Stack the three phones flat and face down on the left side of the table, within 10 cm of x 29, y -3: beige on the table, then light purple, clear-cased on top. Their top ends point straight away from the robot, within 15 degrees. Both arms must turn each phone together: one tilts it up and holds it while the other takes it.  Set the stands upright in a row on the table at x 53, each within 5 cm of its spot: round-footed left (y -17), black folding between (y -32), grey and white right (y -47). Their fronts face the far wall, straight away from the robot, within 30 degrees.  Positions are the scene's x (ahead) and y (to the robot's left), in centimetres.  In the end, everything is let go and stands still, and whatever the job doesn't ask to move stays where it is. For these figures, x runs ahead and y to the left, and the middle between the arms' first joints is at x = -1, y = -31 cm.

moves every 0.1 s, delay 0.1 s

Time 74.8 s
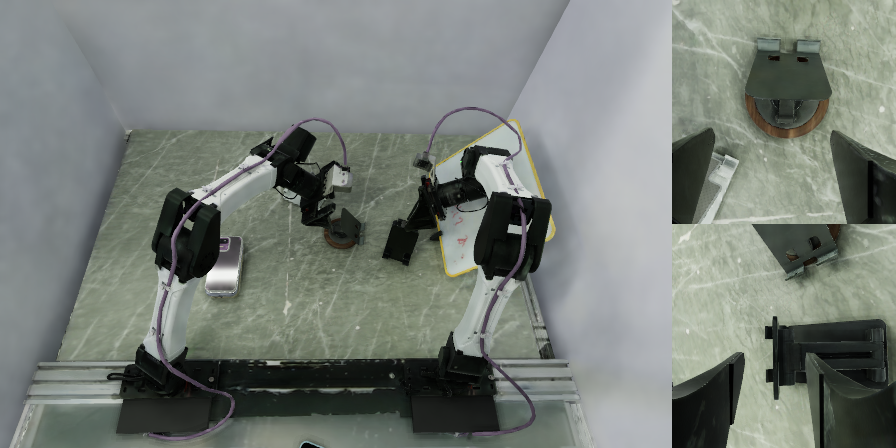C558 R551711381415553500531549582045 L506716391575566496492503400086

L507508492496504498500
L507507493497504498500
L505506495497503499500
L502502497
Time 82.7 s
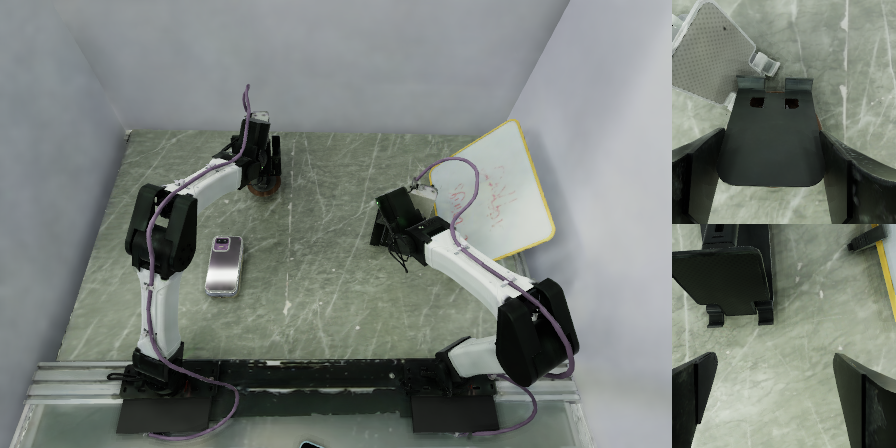C558 R548715369519577561595501468086 L457719431499564577600498503068

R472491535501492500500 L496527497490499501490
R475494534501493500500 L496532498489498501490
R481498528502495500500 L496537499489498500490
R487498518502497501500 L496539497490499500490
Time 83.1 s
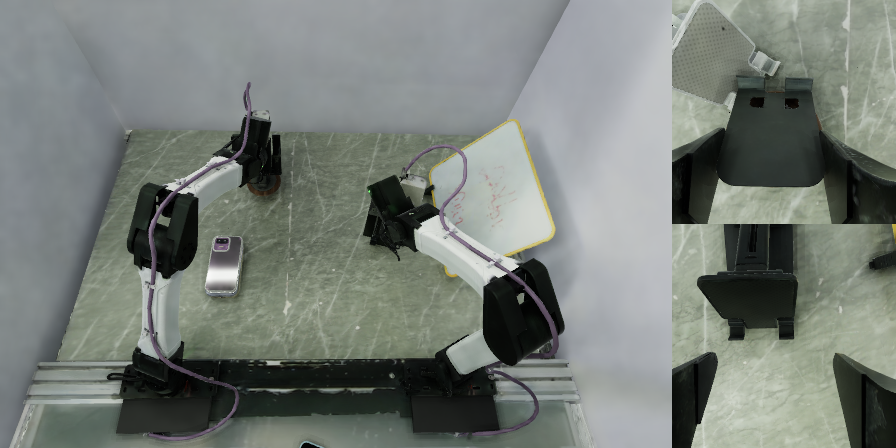C558 R543716376518578560596499472086 L457719432498565576600499503068

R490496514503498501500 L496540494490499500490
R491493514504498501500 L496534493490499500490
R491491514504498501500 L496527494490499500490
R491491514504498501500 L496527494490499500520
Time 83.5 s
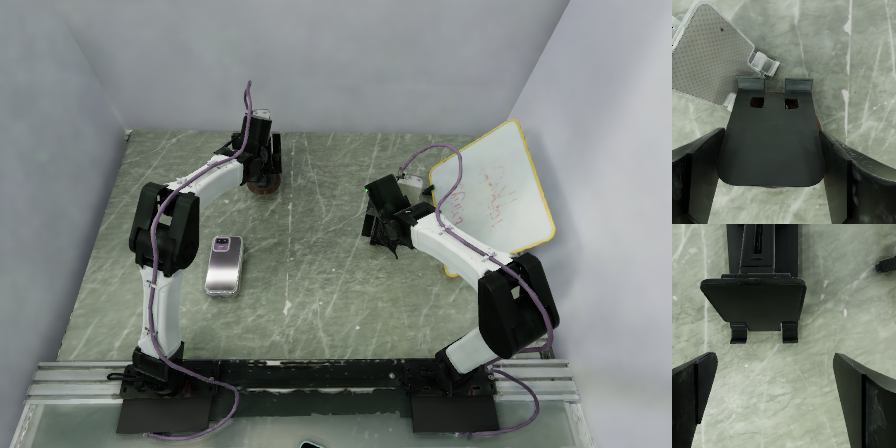C558 R543717376518579559596499473086 L457719432497565576600500504068

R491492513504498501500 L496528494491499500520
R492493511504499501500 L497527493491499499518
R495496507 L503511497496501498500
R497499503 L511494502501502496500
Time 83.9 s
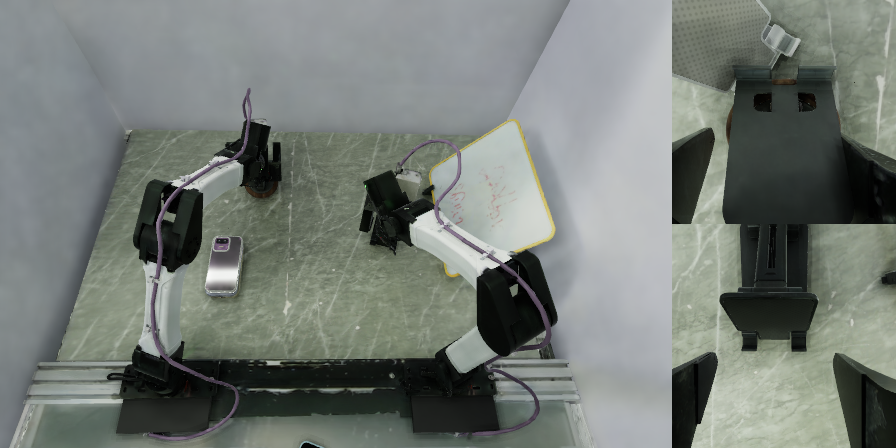C558 R541715379516577562597501474086 L453729430493573568600503507087

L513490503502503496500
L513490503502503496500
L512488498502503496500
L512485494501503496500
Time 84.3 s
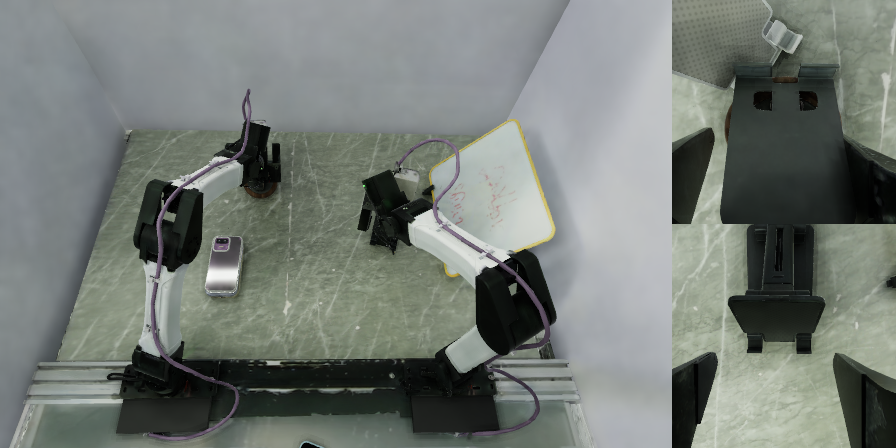C558 R540715380516577562597501475086 L453729430493573568600503507087

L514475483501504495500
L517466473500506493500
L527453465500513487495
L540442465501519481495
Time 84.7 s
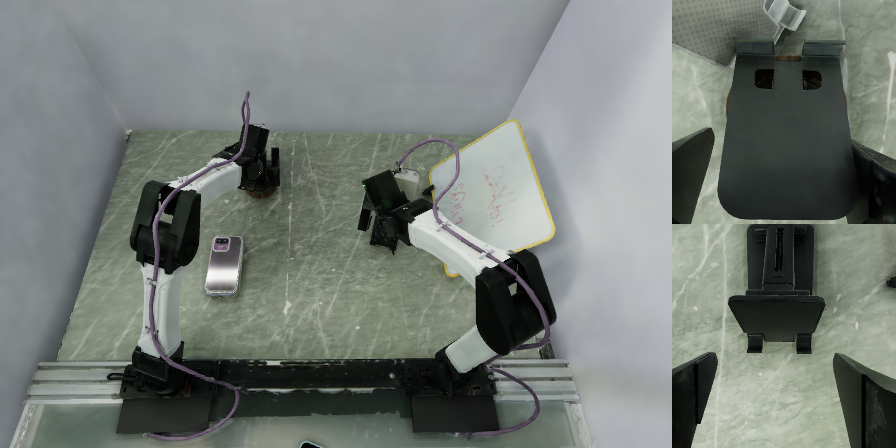C558 R540715380516577562597501475086 L453728423495576564600502505086

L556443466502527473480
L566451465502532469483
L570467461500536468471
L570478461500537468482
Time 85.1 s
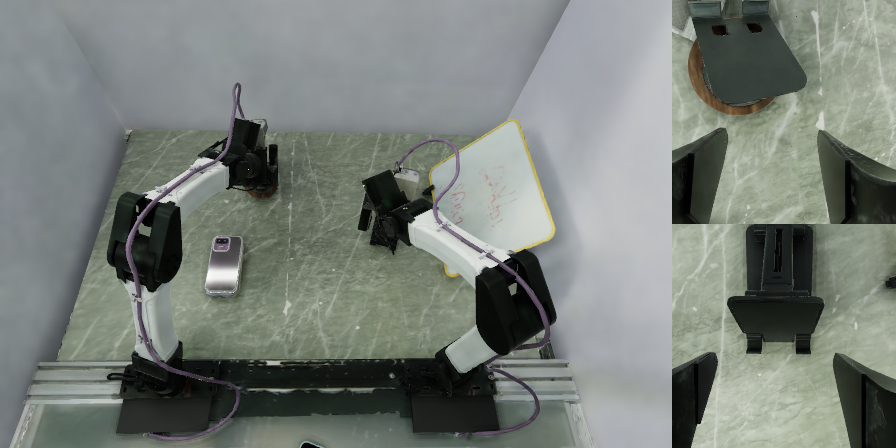C558 R540715380516576562597501474086 L464716413525575561597479485062

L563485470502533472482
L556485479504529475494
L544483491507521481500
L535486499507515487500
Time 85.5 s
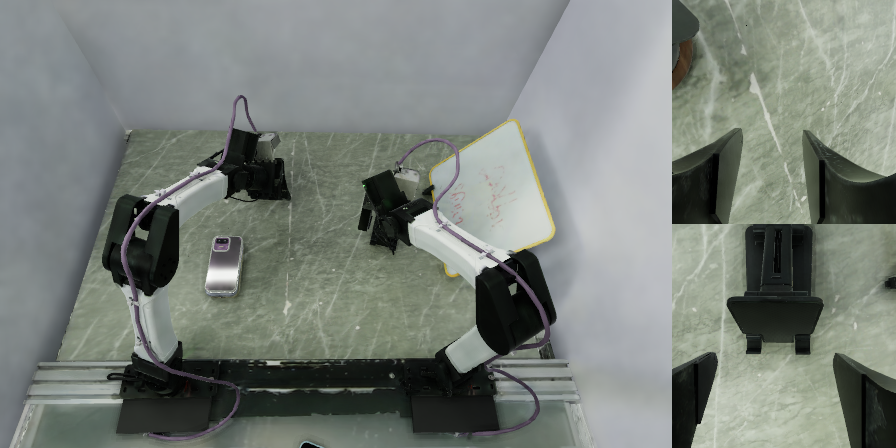C558 R540715380516576562597501474086 L475718405552571548585459468044

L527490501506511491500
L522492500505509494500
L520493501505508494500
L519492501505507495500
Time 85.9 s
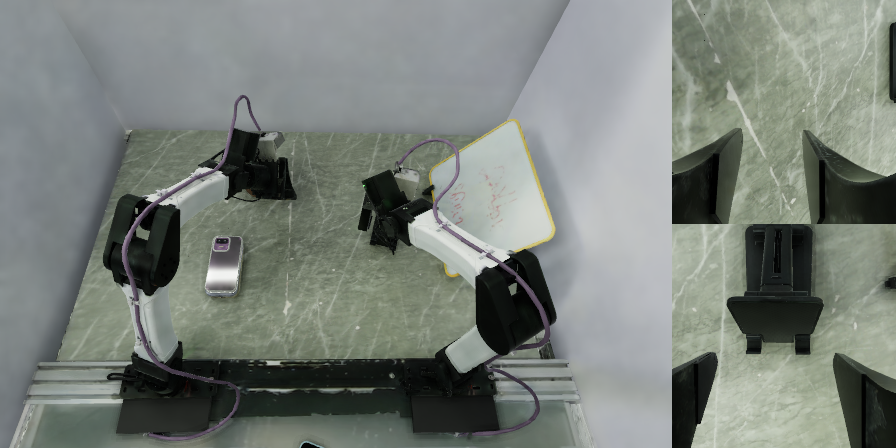C558 R540715380516576562597501474086 L477717405555568547583457465044

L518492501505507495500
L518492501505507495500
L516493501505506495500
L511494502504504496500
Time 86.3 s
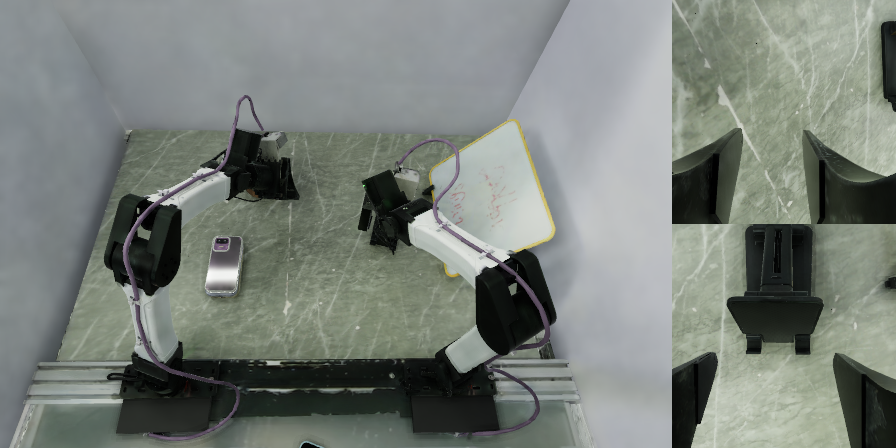C558 R540715380516576562597501474086 L481716405559566547580456460044

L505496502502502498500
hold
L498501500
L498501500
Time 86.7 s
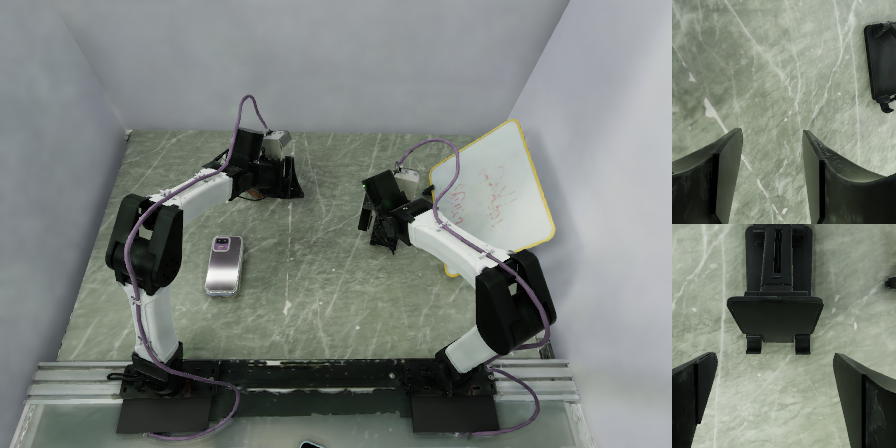C558 R540715380516576562597501474086 L482715405562563547578455457044

L498501500
L498500500
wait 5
L492500501500495506500
L485499503499490511500
L477492507502484518505
L472483510505479524505
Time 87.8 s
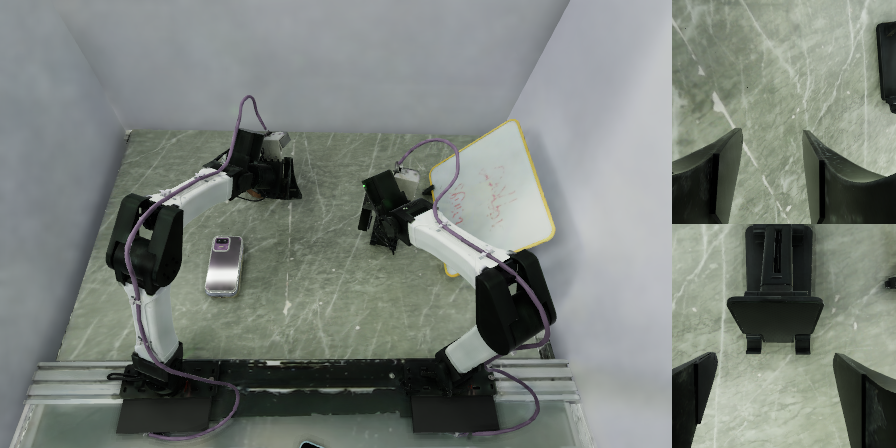C558 R540715380516576562597501474086 L479716406554568549584460462045

L468479512507476528517
L464475513509474529513
L460475514511472530524
L457478515511471530515
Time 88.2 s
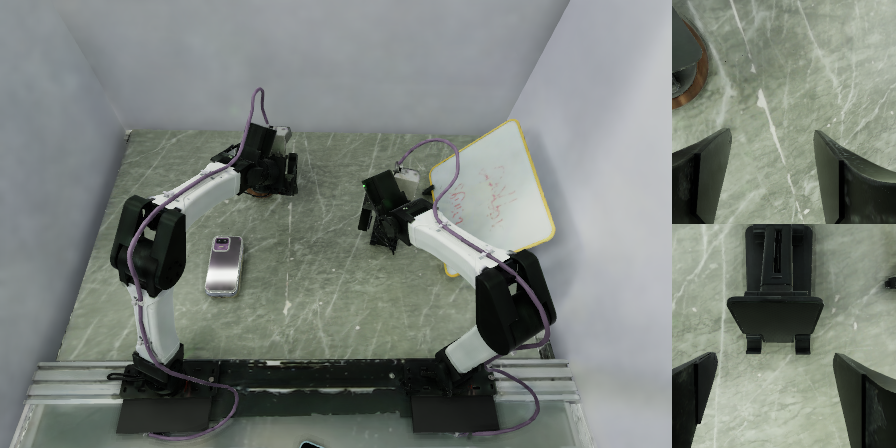C558 R540715380516576562597501474086 L473714410526575561596486477065

L459483514511471529520
L462488513510472528510
L469500513508475524509
L475510512505479521500
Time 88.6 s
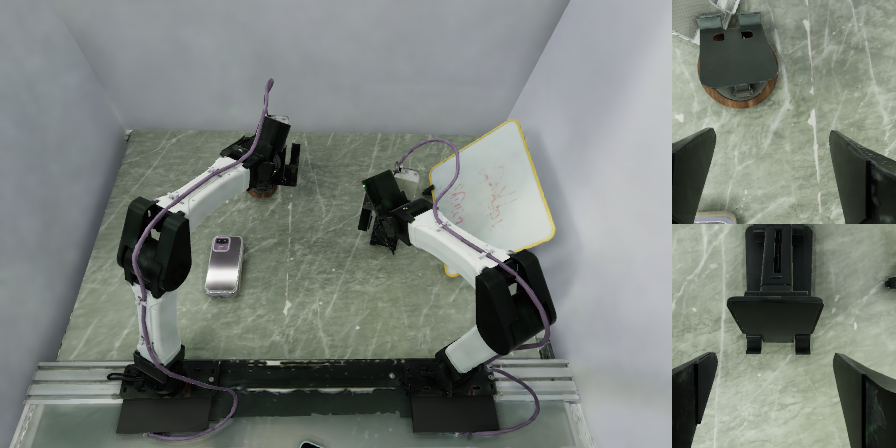C558 R540715380516576562597501474086 L465708415494571571599512497085

L482512510503485514500
L487509509502490509500
L491501505503493505500
L493496503503494503500
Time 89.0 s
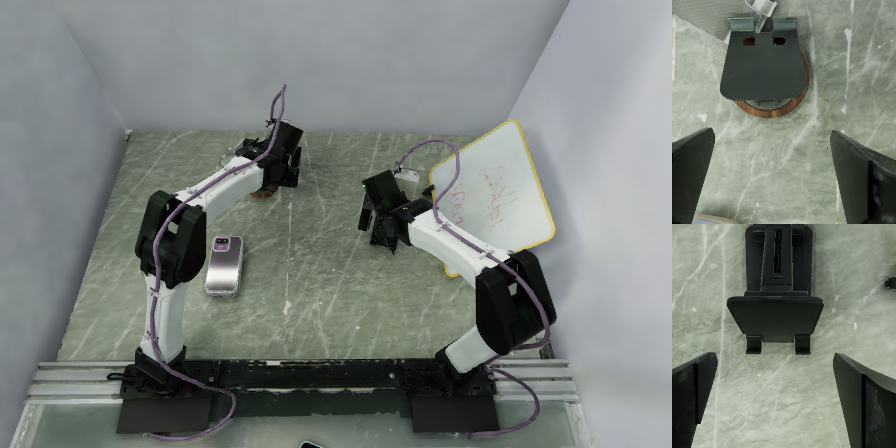C558 R540715380516576562597501474086 L463714418480569569597522505086

L494494502503495502500
L495495501503495501500
L495496501502495501500
L495497500502495502500
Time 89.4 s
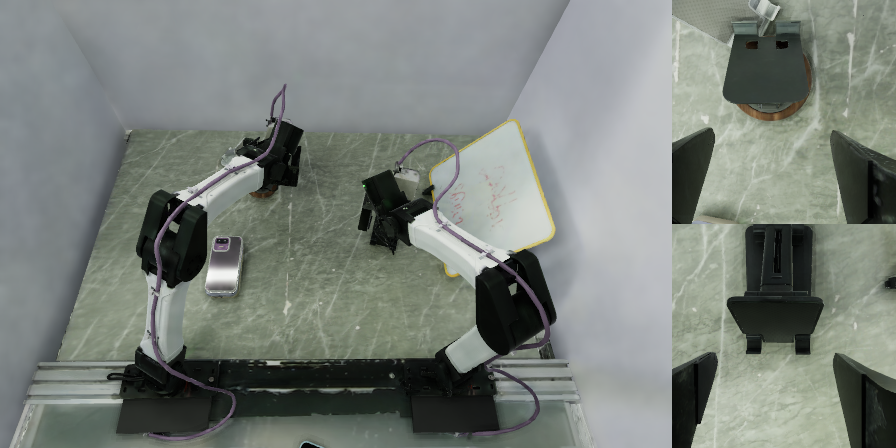C558 R540715380516576562597501474086 L462713418479569570597523506086

L495497500502496501500
L497499500501497501500
hold
hold
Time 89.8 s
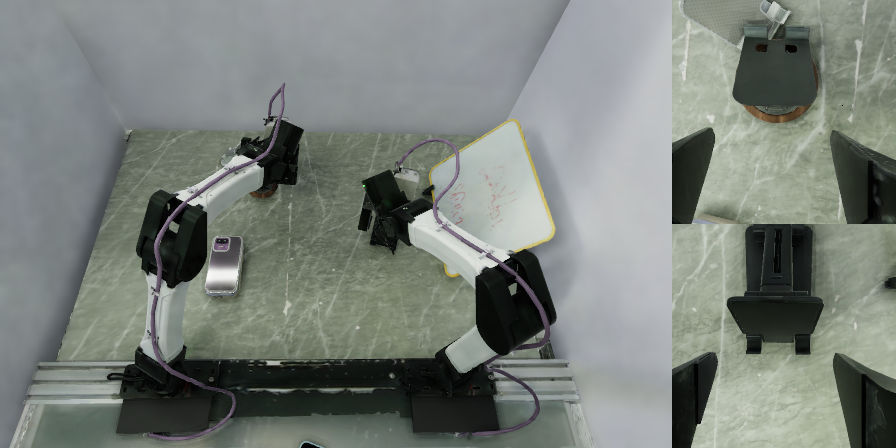C558 R540715380516576562597501474086 L461712419476567570597524511086

hold
hold
hold
L501503504
L500506508500502500500
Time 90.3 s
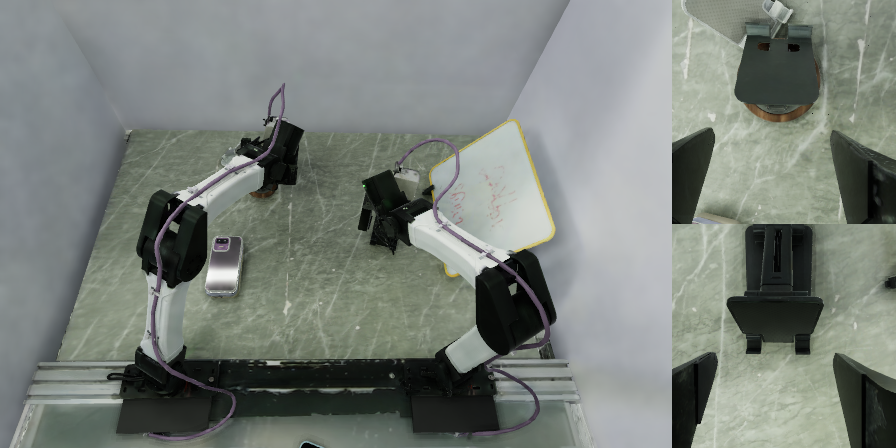C558 R540715380516576562597501474086 L461712418476567570597524511086

L497514517
L494520525500501499500
L493522531
L490522534501501498500
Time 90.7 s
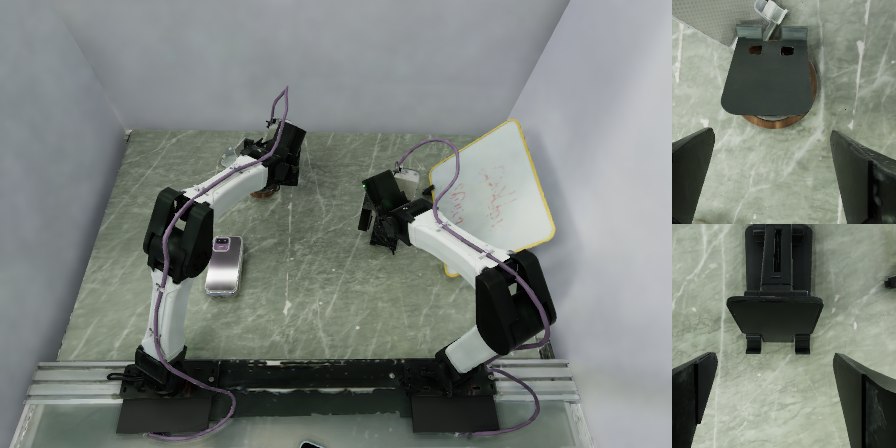C558 R540715380516576562597501474086 L461718422475568569596525511086

L490515527
L493508522501502498500
L498501515502502498500
L501496512502503497500
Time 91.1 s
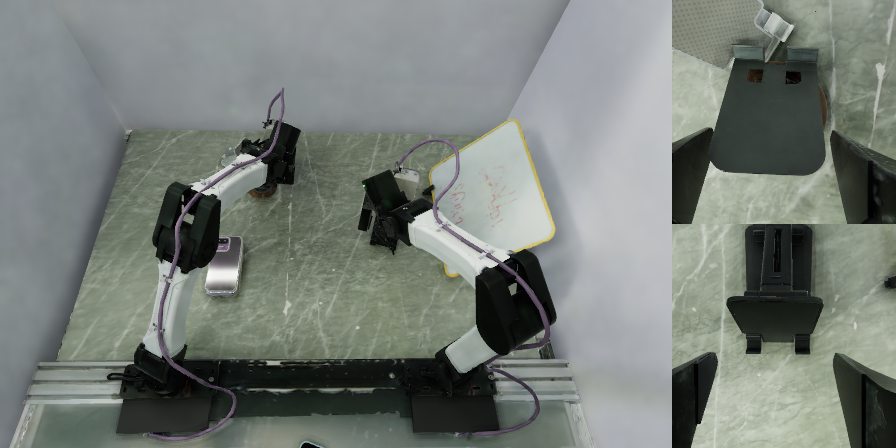C558 R540715380516576562597501474086 L458724428473569568596526512086

L501496508502503498500
L500497507501503498500
L500497506501503498500
L500497506501502498500
